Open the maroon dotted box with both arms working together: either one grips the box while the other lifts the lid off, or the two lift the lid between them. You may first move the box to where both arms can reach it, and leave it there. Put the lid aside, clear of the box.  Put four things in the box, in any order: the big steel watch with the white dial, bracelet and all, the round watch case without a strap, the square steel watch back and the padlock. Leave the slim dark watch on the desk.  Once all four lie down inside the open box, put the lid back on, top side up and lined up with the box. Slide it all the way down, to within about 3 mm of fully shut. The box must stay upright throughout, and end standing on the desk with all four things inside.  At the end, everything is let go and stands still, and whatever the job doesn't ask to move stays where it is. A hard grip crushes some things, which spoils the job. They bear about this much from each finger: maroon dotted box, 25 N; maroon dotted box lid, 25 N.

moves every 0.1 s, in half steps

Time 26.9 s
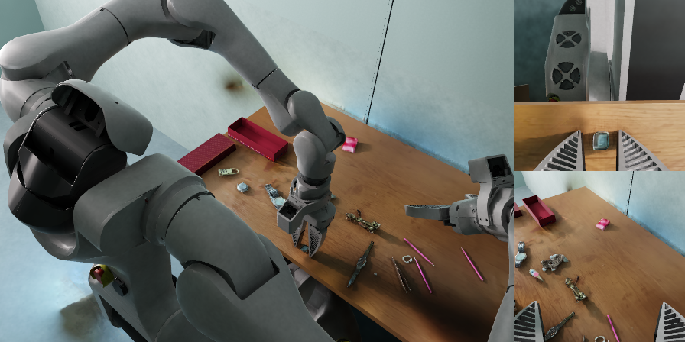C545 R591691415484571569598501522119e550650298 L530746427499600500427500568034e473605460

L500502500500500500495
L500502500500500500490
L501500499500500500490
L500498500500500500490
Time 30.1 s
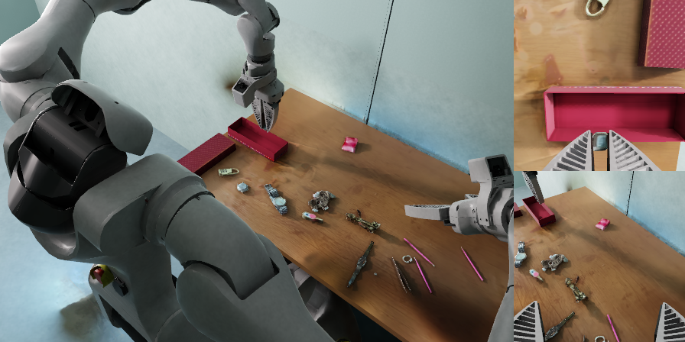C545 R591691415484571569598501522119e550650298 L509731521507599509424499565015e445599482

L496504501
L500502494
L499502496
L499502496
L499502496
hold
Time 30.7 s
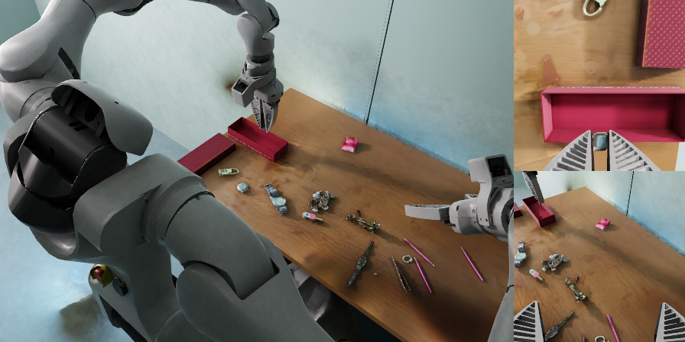C545 R591691415484571569598501522119e550650298 L509731521507599508424499565015e445600482

hold
hold
L499516499
L497532497
L499538499
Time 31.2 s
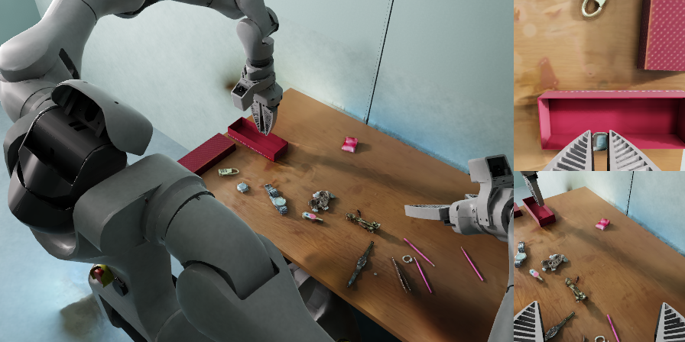C545 R591691415484571569598501522119e550650298 L508735520506599508425500566015e446602482

L500538500
L501532504
L503528506
L505524509
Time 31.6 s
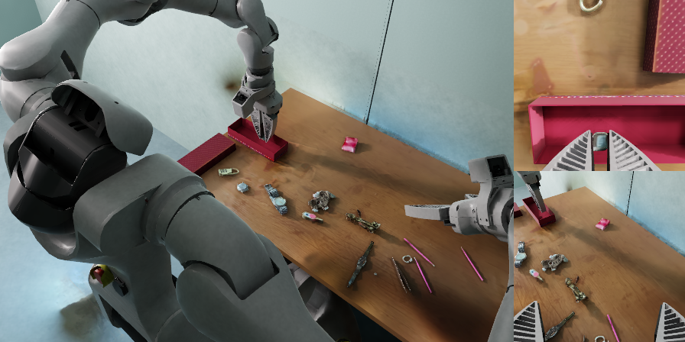C545 R591691415484571569598501522119e550650298 L509741521506599508424500566015e447606482

L505524509
L501516504501498499514
L500506500501500499510
L501500504501500499506
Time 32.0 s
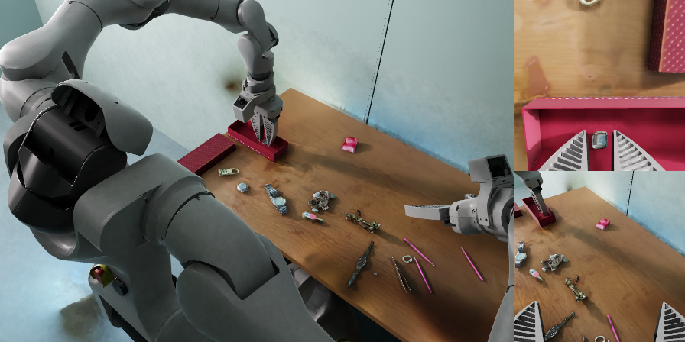C545 R591691415484571569598501522119e550650298 L509744521507599508425500566024e448608482

L501498507
L501498504
L501498504
L501498504
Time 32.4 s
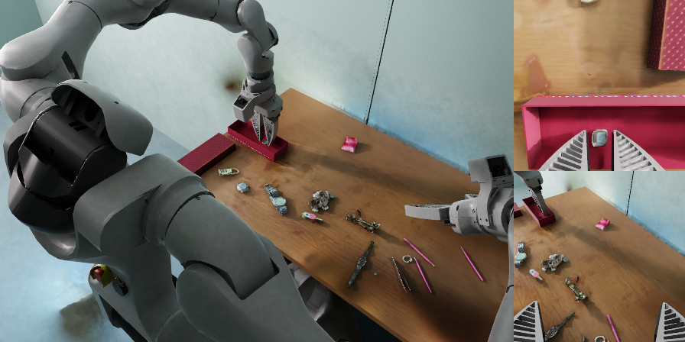C545 R591691415484571569598501522119e550650298 L509743521507599509424500565024e448607482

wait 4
L499482499
L496464496
L493452493500498500500
L493448493
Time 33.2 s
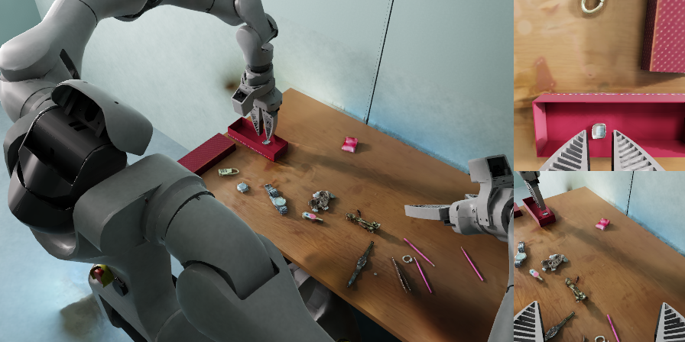C545 R591691415484571569598501522119e550650298 L508736520507599509424499565024e445602483

L491458481499486501500
L485470468497476500500
L478486452497462500520
L476494441494452500520
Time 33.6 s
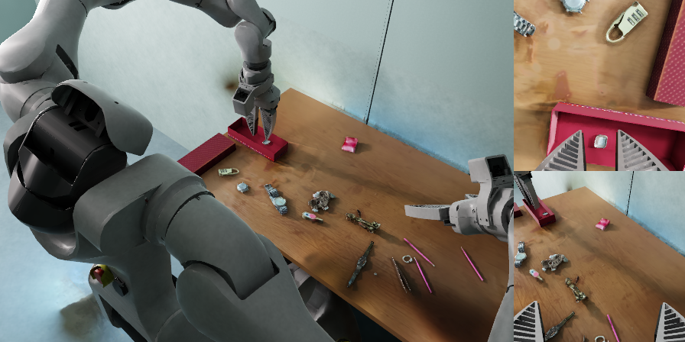C545 R591691415484571569598501522119e550650298 L505732512504600508412500547037e438597484

L474498435493448501511
L472500436494446500500
L472502433494444500500
L471500432496444501500
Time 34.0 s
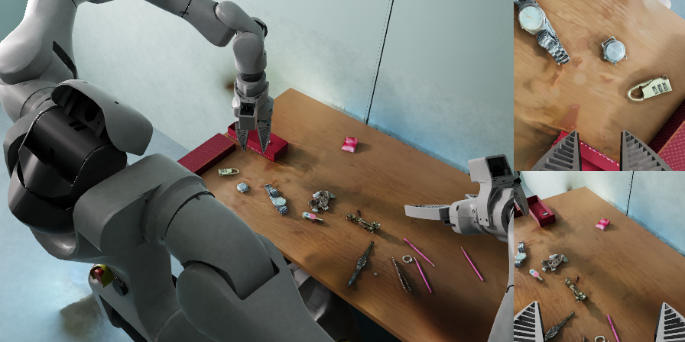C545 R591691415484571569598501522119e550650298 L500732499502600504400501509042e430594486

L471500432494446503500
L473500431493446501500
L475500439494450500500
L477500445497456500500
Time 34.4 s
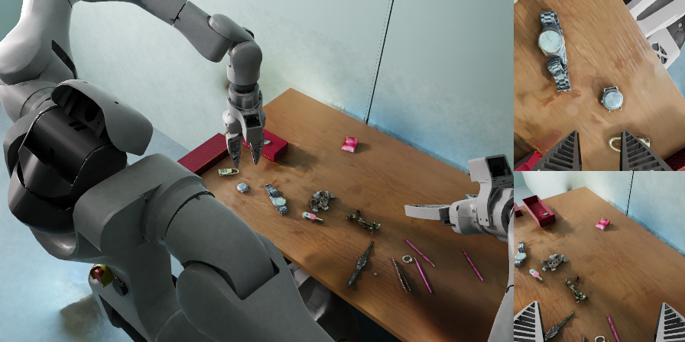C545 R591691415484571569598501522119e550650298 L494732485500600500404500472042e427593486

L482502459497468500500
L486504470497478500500
L494502484499488501500
L498502491
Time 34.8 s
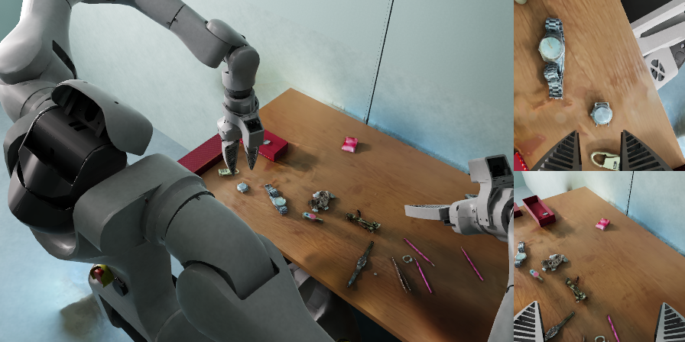C545 R591691415484571569598501522119e550650298 L492732481500600499409499459042e426594487

L502502496e497508503
L502502496e494508503
L497504497
hold
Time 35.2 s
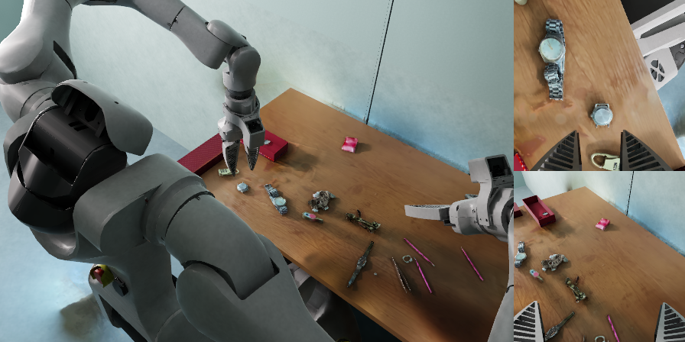C545 R591691415484571569598501522119e550650298 L492732481499600499409499459042e426595487

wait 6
L502518490
L504538480
L501552483
L499554487
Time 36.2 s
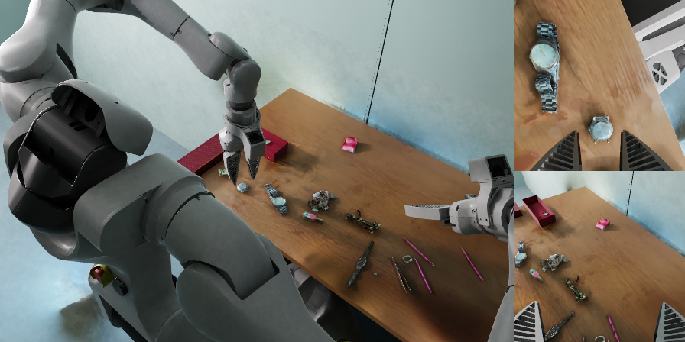C545 R591691415484571569598501522119e550650298 L493739478500600499409499459042e429599487

L497542494
L497532500
L497518503
L499508501
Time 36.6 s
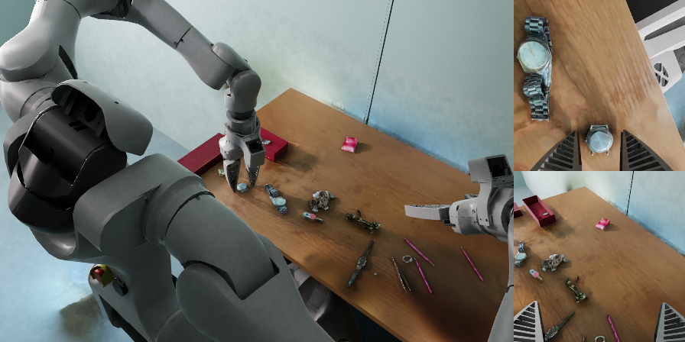C545 R591691415484571569598501522119e550650298 L493745477499600499409499459042e431603488

hold
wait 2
L501502501500500500495
L500502500500500500495
L499500499500500500491
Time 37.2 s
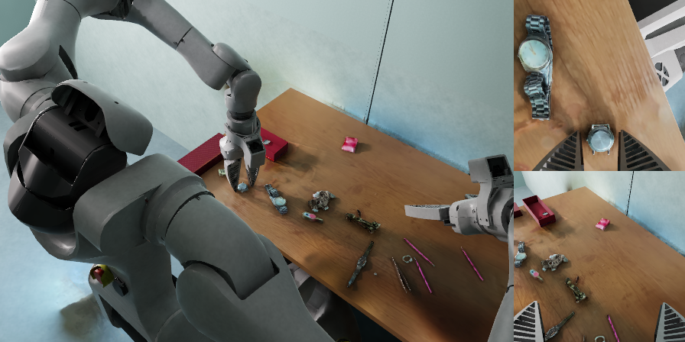C545 R591691415484571569598501522119e550650298 L493745478500600499409499459036e431603488

L499500499500500500491
L500500500500500500491
L500500500500500500491
L500500500500500500491
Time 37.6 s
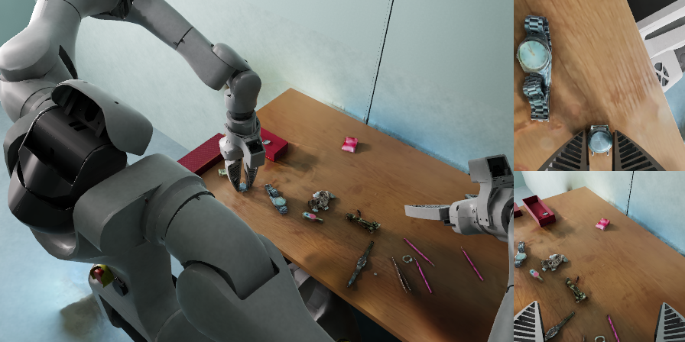C545 R591691415484571569598501522119e550650298 L493745477499600499409499459025e431603488

L500500500500500500491
L500500500500500500495
L500500500500500500495
L500478500500500500495
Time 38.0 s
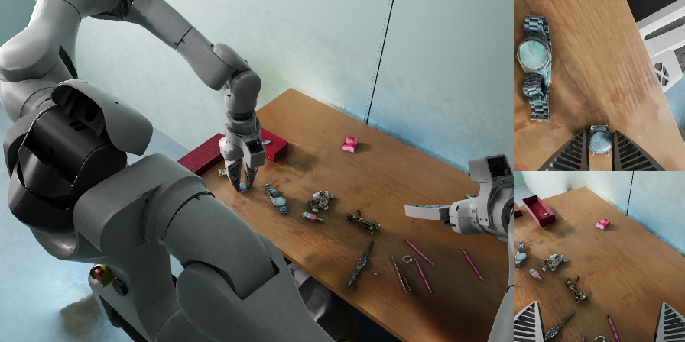C545 R591691415484571569598501522119e550650298 L493744477499600499409499459025e430602488

L500456500500500500506
L501434507500504500500
L505422517501508499500
L515446546503528497500
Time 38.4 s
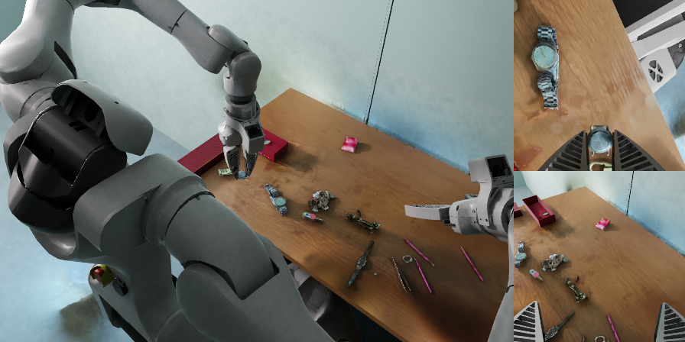C545 R591691415484571569598501522119e550650298 L493733480499600499406499465025e427596487

L518476570506546497500
L518490583507556499500
L518494583507558499500
L517498584504558499500
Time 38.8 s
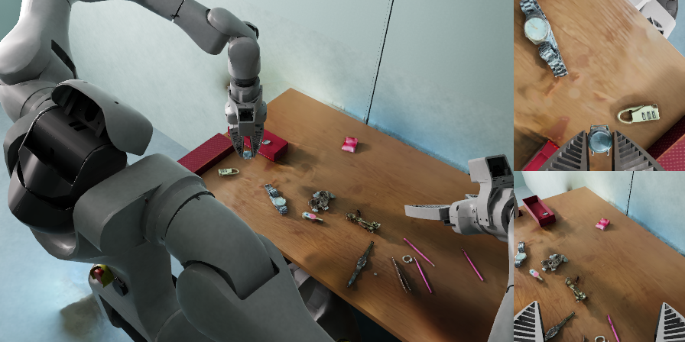C545 R591691415484571569598501522119e550650298 L496731497501600505400501503025e427594486

L515500583504560499500
L513504583506560500500
L511504581506558500500
L512504573504554502500
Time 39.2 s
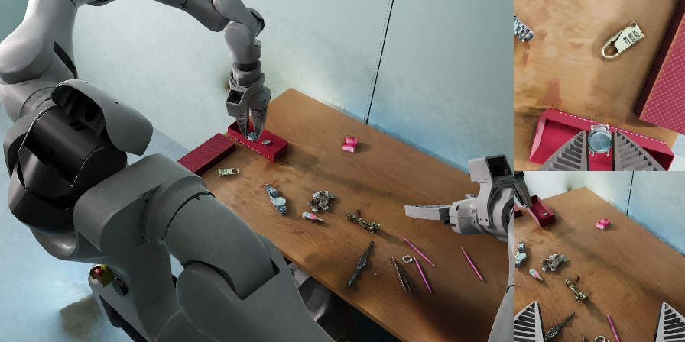C545 R591691415484571569598501522119e550650298 L500731514505600508410501544025e431596486

L511504566504550502500
L507504547503538500500
L504504531501526501500
L502502514501512501500
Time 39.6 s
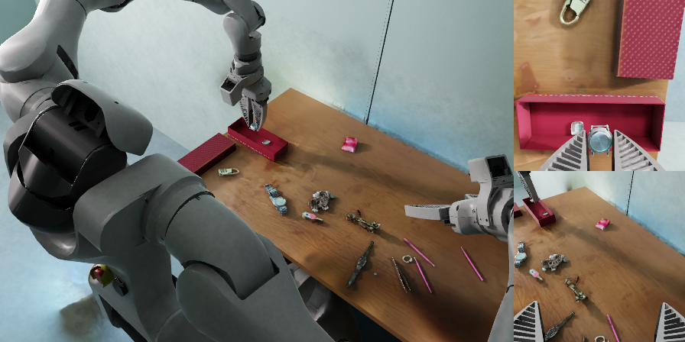C545 R591691415484571569598501522119e550650298 L501732524507599509423499564025e437599485

hold
hold
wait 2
L501514499
L503528500
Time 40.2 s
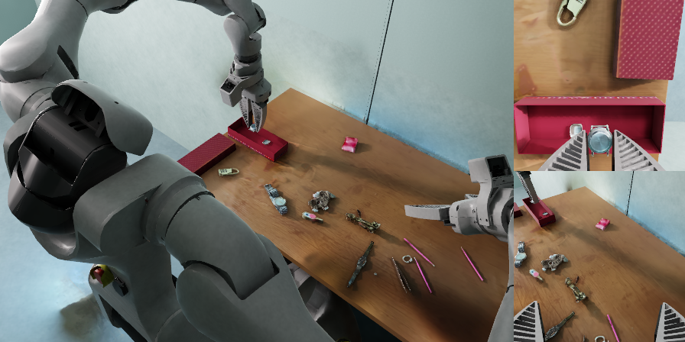C545 R591691415484571569598501522119e550650298 L501733524506599509424499565025e438600485

L504532502
L504530504
L505526506
L507524507
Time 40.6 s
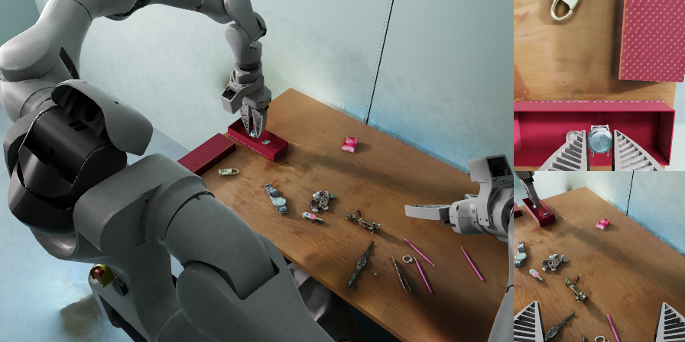C545 R591691415484571569598501522119e550650298 L501739524506599509424499565025e441604485

L508522506
L508522506
L507512505499502499514
L504504502499502499510
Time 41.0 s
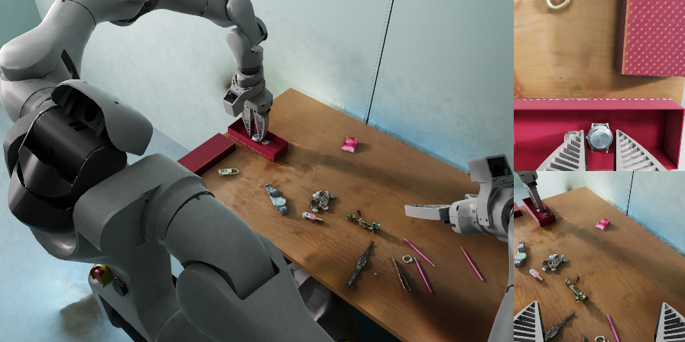C545 R591691415484571569598501522119e550650298 L502742526507599509424499565031e443606484

L500500500500500500506
hold
hold
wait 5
L499480499
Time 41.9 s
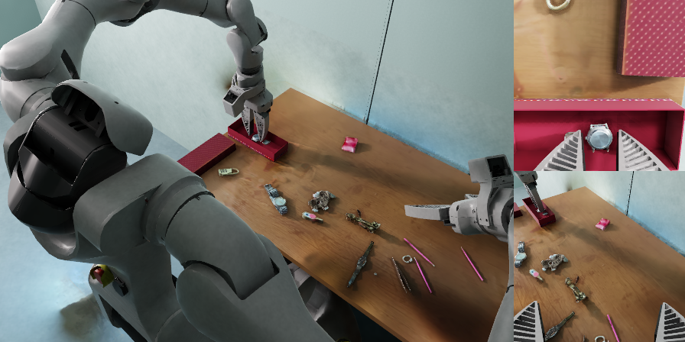C545 R591691415484571569598501522119e550650298 L502742525507599509424499565034e442606484

L497458497
L498446491500496500500
L498444483499494501500
L505464458497476500500
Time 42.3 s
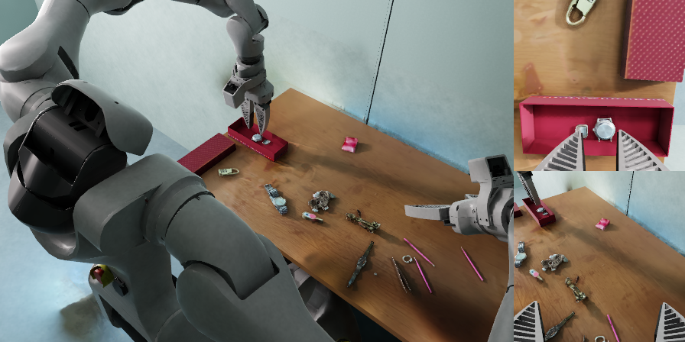C545 R591691415484571569598501522119e550650298 L503733521506599508421500561034e439600485

L512484435497460500500
L514498414496450501500
L519500405496444501500
L520502399496440501500
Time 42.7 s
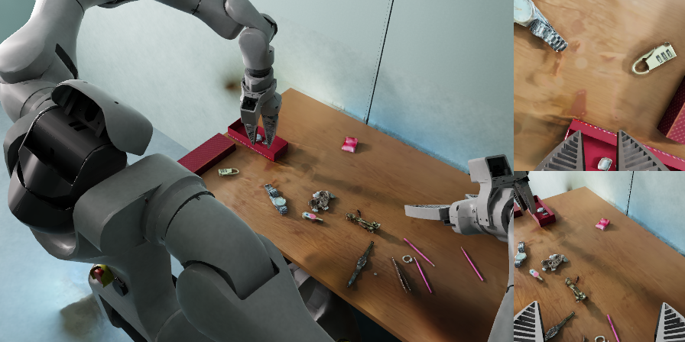C545 R591691415484571569598501522119e550650298 L506732503503600506404501527034e436596485

L521500398496440501500
L520502396494440503500
L518504395494440503500
L515508400494446503500
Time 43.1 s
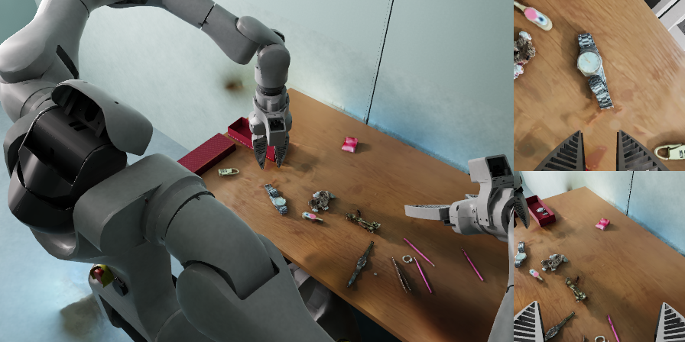C545 R591691415484571569598501522119e550650298 L511731481501600501401501484034e440596483

L515508409496450501500
L509508433497462503500
L503508452497474503500
L503506476500488500500
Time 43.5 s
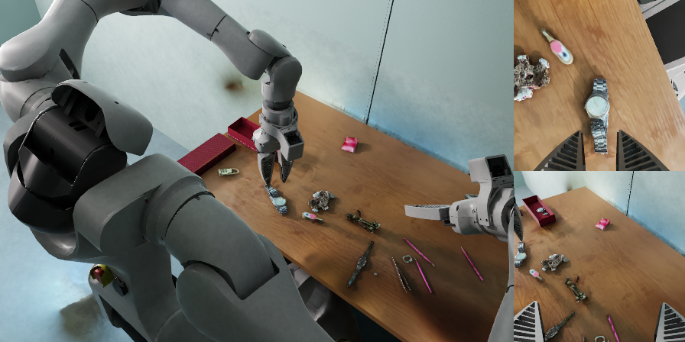C545 R591691415484571569598501522119e550650298 L513732469500600499408499460034e445598481

L499506493
L500504497
hold
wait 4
L511506479
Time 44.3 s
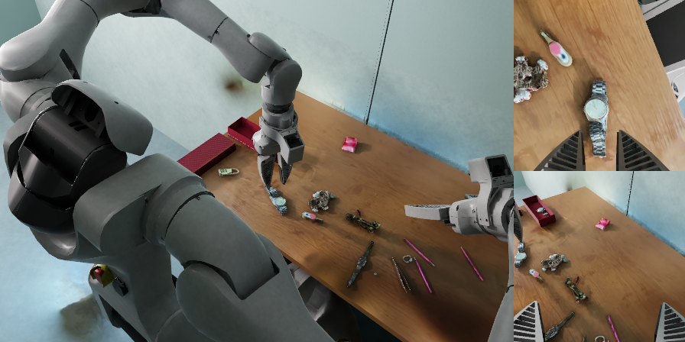C545 R591691415484571569598501522119e550650298 L514732468500600499409500459034e447599481

L519512459
L524524446
L526532442
L513542461
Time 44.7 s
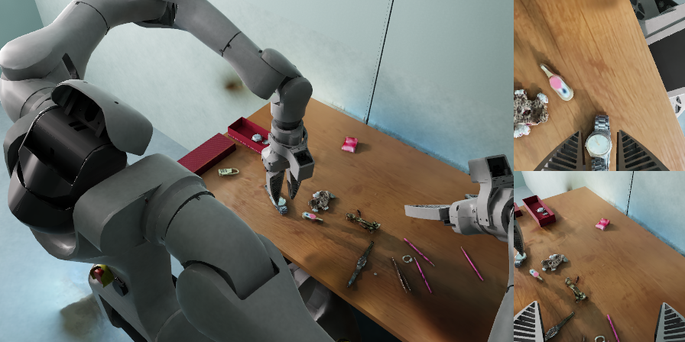C545 R591691415484571569598501522119e550650298 L519737458501600499409500459034e453603478

L504550483
L500544497
L499534499
L500518500
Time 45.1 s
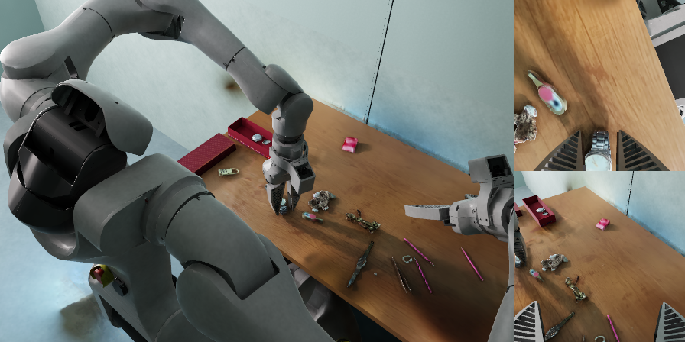C545 R591691415484571569598501522119e550650298 L519744457500600499409500459034e456608477

L500508500
hold
hold
L501502501500500500491
L501500501500500500491
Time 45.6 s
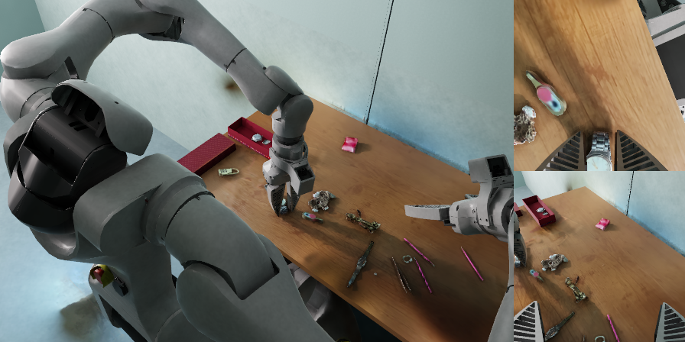C545 R591691415484571569598501522119e550650298 L519745457500600499409500459028e456609477

L500500500500500500483
L500500500500500500484
L500500500500500500486
L500500500500500500486
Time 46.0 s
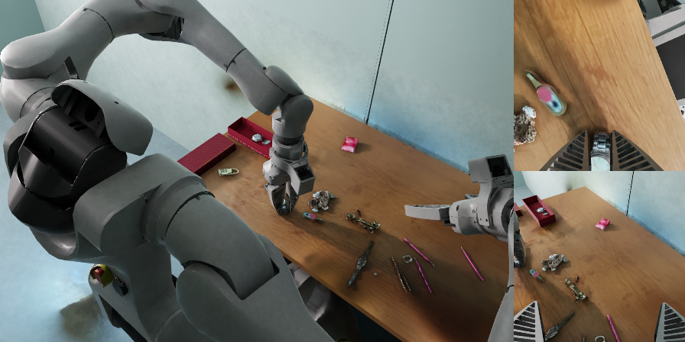C545 R591691415484571569598501522119e550650298 L519745457500600499409500459021e456609477

L500500500500500500491
L500500500500500500491
L500476500500500500491
L500454500
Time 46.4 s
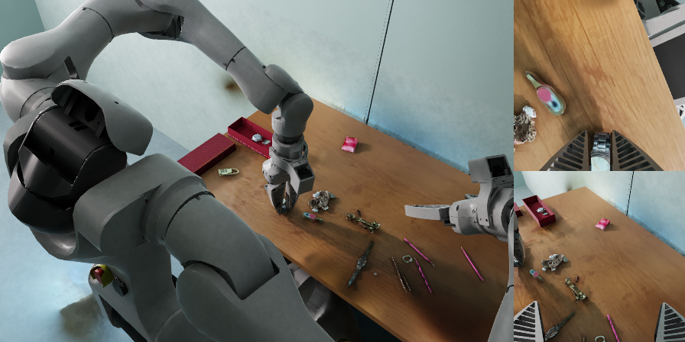C545 R591691415484571569598501522119e550650298 L519743456500600499409499460021e456607477

L501430501
L500418503
L500418521500494500490
L498426537500488500490
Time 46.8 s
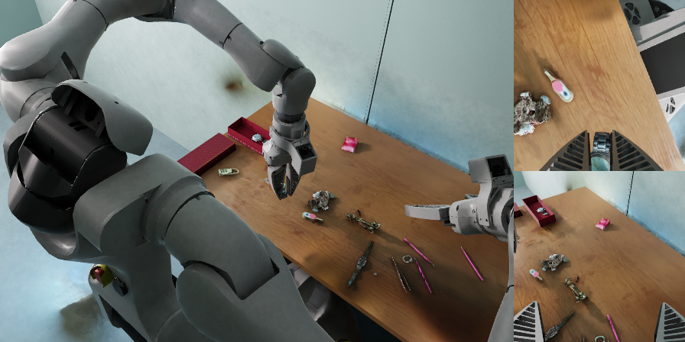C545 R591691415484571569598501522119e550650298 L518728458499600498409499458021e452598478

L497454575501476499490
L494480607501466499490
L489496625501460501490
L488500624499460501490
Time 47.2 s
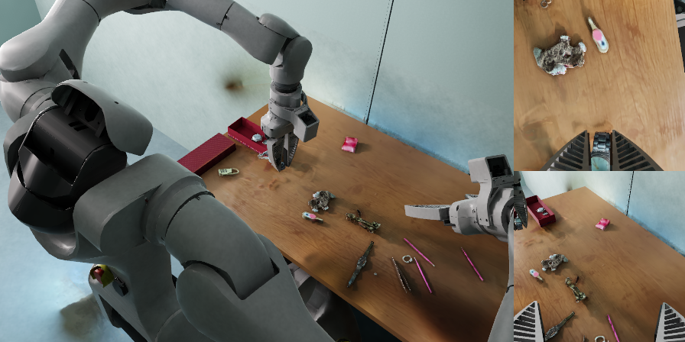C545 R591691415484571569598501522119e550650298 L518724479500600500421500439021e446597481

L489502623499460501490
L489502623500460500490
L490502614499464499490
L489504604499468499490
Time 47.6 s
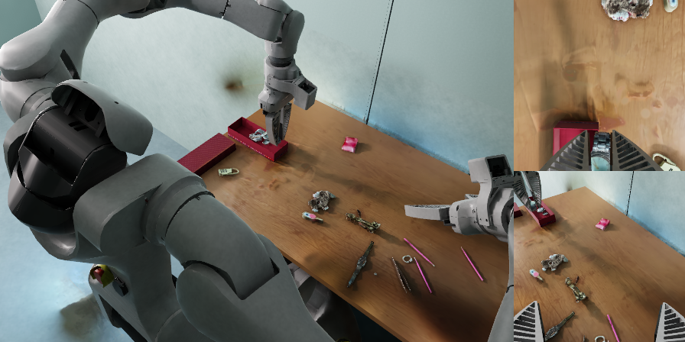C545 R591691415484571569598501522119e550650298 L516724503501600499440500420021e445599482

L490504579500474500490
L494504554499482501490
L497502524499492501490
L501502507
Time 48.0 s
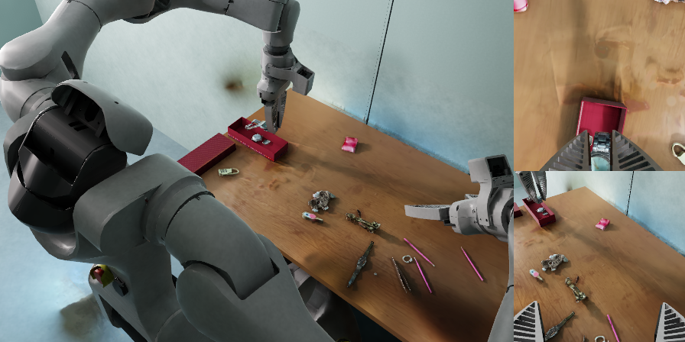C545 R591691415484571569598501522119e550650298 L515725513500600499449500414021e447602482

L500500497
hold
hold
L499518499
L497536500
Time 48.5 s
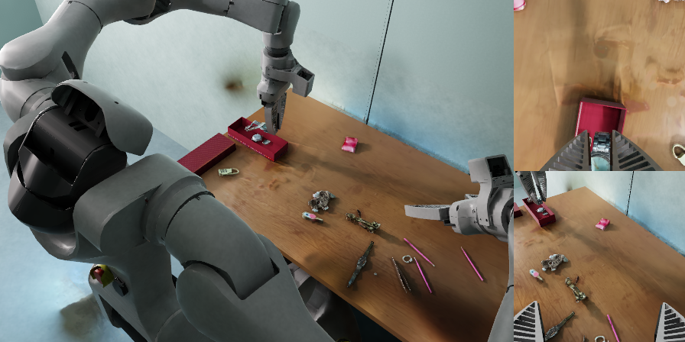C545 R591691415484571569598501522119e550650298 L514727513500600499449499414021e447603482

L499550501
L500552500500502500490
L503544495
L506536492
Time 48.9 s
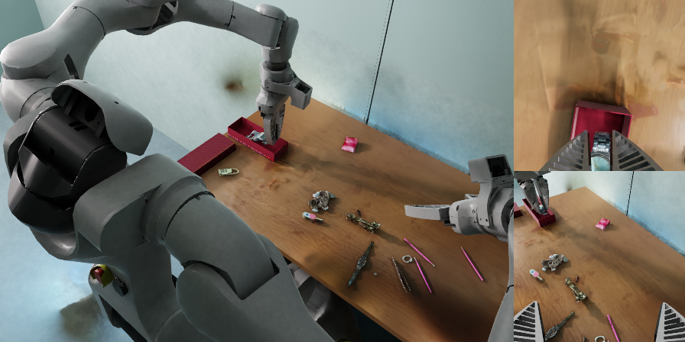C545 R591691415484571569598501522119e550650298 L514736513500600499448499415021e449608482

L510528491
L513526491
L515524489
L515524489
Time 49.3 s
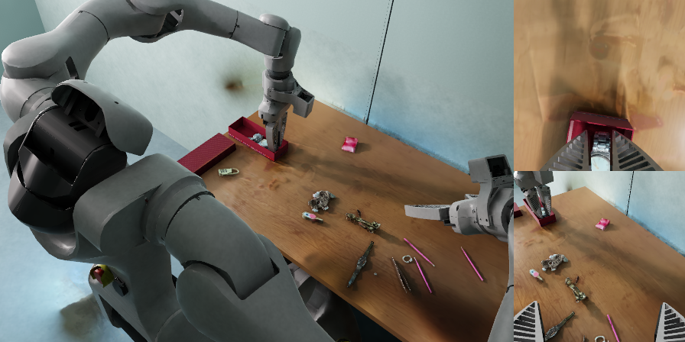C545 R591691415484571569598501522119e550650298 L516741511500600499448499415021e451612481

L510514493499502499514
L504504496499502499508
L503500500501500499505
hold
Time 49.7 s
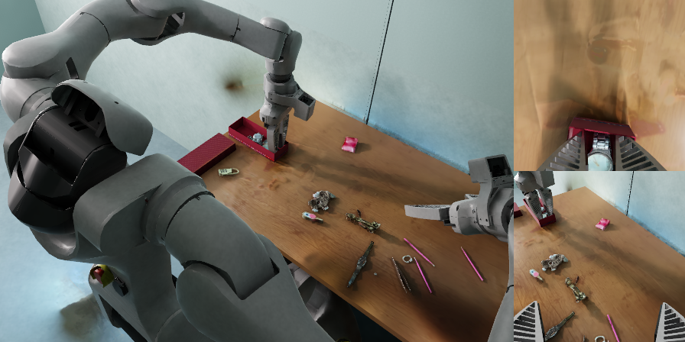C545 R591691415484571569598501522119e550650298 L517743511500600499447499415028e452613481

hold
hold
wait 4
L499480501
L496462504
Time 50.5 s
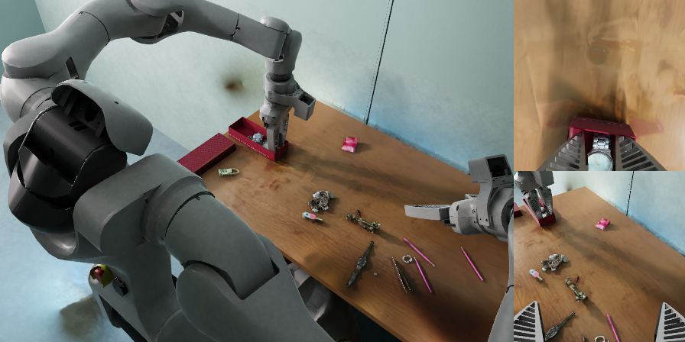C545 R591691415484571569598501522119e550650298 L517741511500600499447500415028e451611481

L490448507500496500500
L484446506500494500500
L461460492500480500500
L442476477500466500500
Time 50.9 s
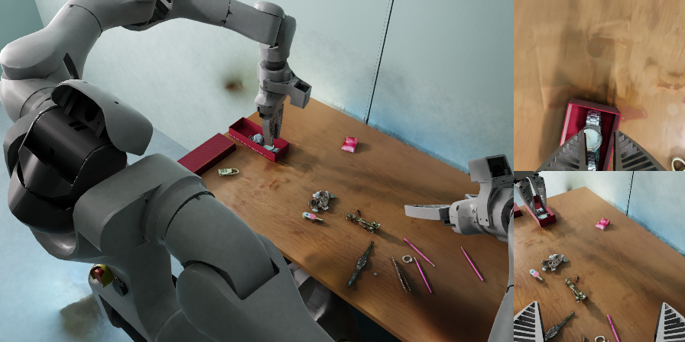C545 R591691415484571569598501522119e550650298 L512732509501600499455500411028e444606484

L418490463499454501510
L402498454499444501510
L387510449498440504506
L371520446498442507500e421492514
